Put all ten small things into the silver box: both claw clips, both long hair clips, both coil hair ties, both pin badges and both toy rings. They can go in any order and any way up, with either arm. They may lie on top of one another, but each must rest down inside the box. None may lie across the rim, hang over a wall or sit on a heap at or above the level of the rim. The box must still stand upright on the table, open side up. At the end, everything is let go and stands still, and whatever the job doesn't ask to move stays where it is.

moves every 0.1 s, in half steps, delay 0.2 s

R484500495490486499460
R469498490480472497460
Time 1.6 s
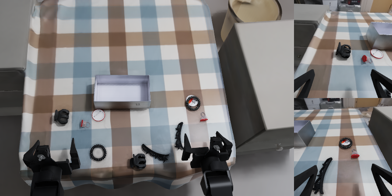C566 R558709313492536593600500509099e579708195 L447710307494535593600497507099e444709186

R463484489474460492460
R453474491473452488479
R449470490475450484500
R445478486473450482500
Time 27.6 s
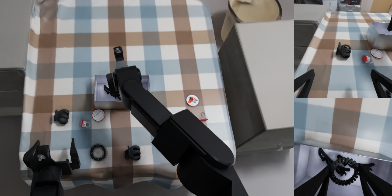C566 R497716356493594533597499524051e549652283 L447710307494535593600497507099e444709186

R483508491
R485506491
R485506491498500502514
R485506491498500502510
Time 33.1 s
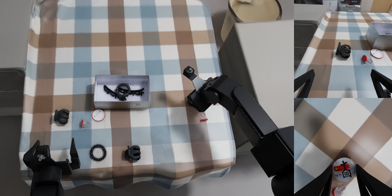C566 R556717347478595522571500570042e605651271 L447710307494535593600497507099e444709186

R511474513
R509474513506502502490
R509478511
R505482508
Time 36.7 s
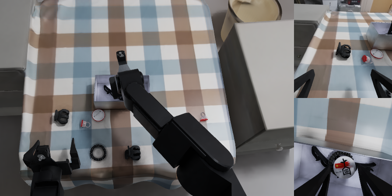C566 R498718354493595531597500524050e550655283 L447710307494535593600497507099e444709186

hold
hold
hold
hold
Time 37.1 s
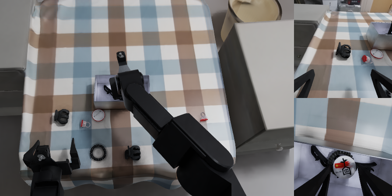C566 R498718354493595530597500524050e550655283 L447710307494535593600497507099e444709186

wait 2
R500462500
R502424500
R528404500
R562398502508498501500
R607436489510498501500
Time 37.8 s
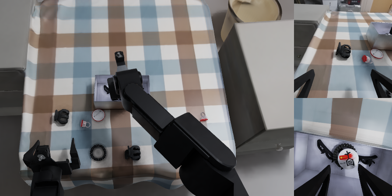C566 R497710351492596527597501524050e557654283 L447710307494535593600497507099e444709186

R630468477508498501500
R639492461
R639500457504500500500
R631496459506500502500
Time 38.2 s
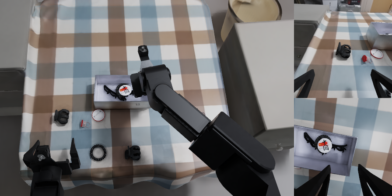C566 R521703347493595530597499525050e580654280 L447710307494535593600497507099e444709186

R631496461506500502500e628492443
R631512461e619490436
R635522463
R609538463500500502500
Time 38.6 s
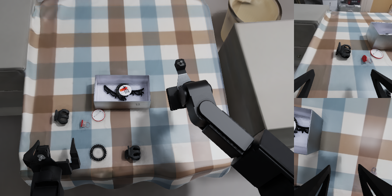C566 R547704339492594533597499525050e603656269 L447710307494535593600497507099e444709186

R590538470
R553530490
R526532498
R508520503
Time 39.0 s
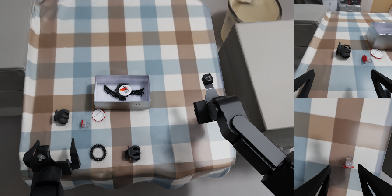C566 R565712333492594533597499525050e616657259 L447710307494535593600497507099e444709186

R508510503
R504500506
R504498506
R504498506
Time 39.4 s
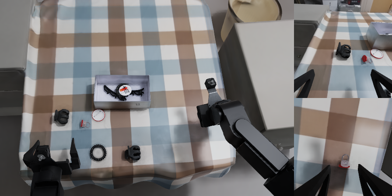C566 R565715332492594533597499526050e618657257 L447710307494535593600497507099e444709186

R502498506
R500498504
R498498504
R498498502
hold
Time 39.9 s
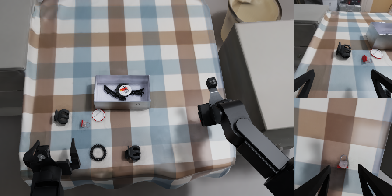C566 R566715333492594533597500525050e618658258 L447710307494535593600497507099e444709186

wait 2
R498524500
R498548498
R501558492
R505558486
R509534493
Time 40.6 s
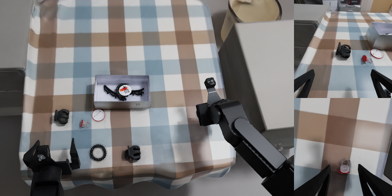C566 R565720333491594534597501525050e616659258 L447710307494535593600497507099e444709186

R506522494
R502514496
R502512494
R500510494500500498460
